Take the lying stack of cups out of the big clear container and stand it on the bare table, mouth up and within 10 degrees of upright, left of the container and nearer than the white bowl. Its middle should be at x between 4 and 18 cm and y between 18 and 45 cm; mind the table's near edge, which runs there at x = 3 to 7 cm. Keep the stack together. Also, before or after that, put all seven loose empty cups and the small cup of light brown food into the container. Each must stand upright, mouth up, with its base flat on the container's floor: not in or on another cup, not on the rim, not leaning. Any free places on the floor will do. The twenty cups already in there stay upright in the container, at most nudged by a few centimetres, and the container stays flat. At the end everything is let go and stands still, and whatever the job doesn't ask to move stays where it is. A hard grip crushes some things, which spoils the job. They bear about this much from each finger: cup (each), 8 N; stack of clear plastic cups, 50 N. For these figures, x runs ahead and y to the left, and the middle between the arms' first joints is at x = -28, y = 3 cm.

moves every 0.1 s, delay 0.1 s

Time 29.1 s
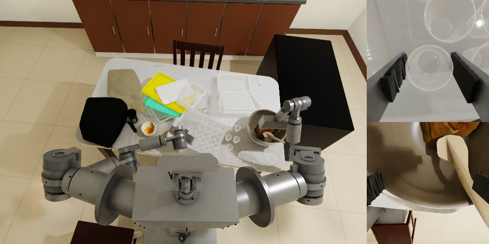C561 R640807398501600500600499498096e667791355 L511840400514596523586500448047e427787356

hold
hold
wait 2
L500489500
L500477500
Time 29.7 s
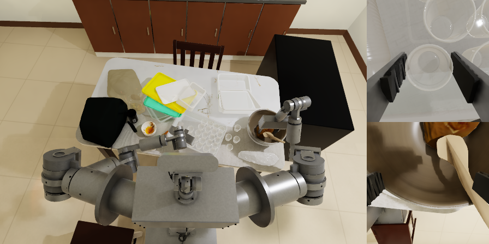C561 R640807398501600500600499498096e667791355 L511839400514596523586500448047e427787357

L492467498501498499500
L484460496502497499500
L465476492504494499500
L449493489507490497500
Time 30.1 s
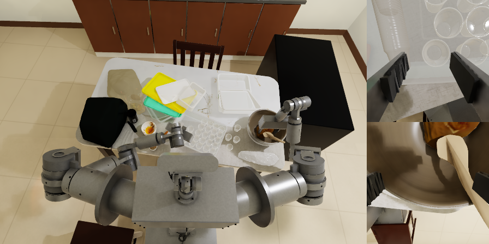C561 R640807398501600500600499498096e667791355 L505826399514595526588501452047e424788358

L444503487507488497500
L443506486507488497500
L444506486508489497521
L445506486507489498521e462526463
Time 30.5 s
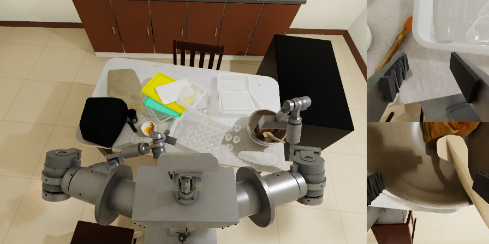C561 R640807398501600500600499498096e667791355 L480825394512591540595501469055e406800350

L455505488505492499500e471520465
L463505489503494499500
L473503493502496499500
L479502495501498499500
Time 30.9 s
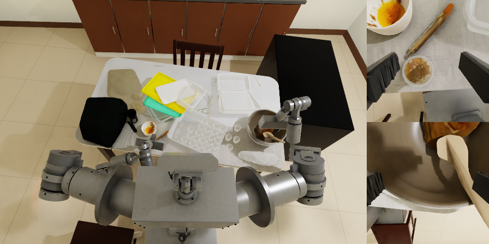C561 R640807398501600500600499498096e667791355 L462827390509587548598500480068e393807338

L489502497e495505486
L497501499e504503489
hold
hold
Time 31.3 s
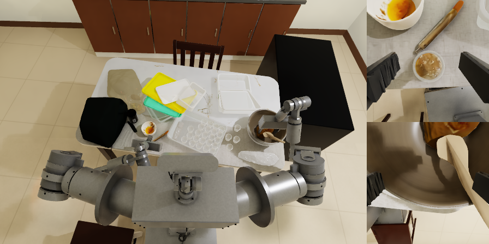C561 R640807398501600500600499498096e667791355 L458827389509587549598500481068e389809334

hold
L501512501
L501524502
L499526501
L499524500e496505482
